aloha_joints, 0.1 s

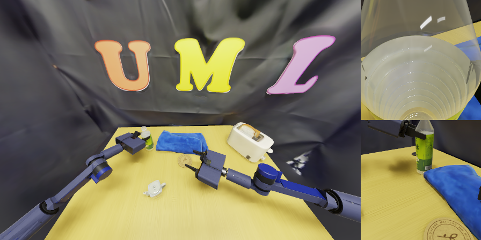R joints 7 53 9 -105 -15 9 72, 634 -57 173, 50 85 -17, 86 -51 1, 82. L joints 11 73 -49 -85 -19 31 -15, 814 239 146, 82 -47 -34, -50 -87 0, 63. Base. Camera 359 -1 651, 78 0 -63, 0 -100 0
[0.200, 1.278, -0.856, -1.476, -0.336, 0.535, -0.255, 0.77, 0.120, 0.928, 0.151, -1.832, -0.260, 0.154, 1.256, 1.00, 0.000, 0.000, 0.000]

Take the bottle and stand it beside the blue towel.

[0.202, 1.278, -0.856, -1.476, -0.336, 0.535, -0.253, 1.00, 0.120, 0.928, 0.151, -1.832, -0.260, 0.154, 1.256, 1.00, 0.000, 0.000, 0.000]
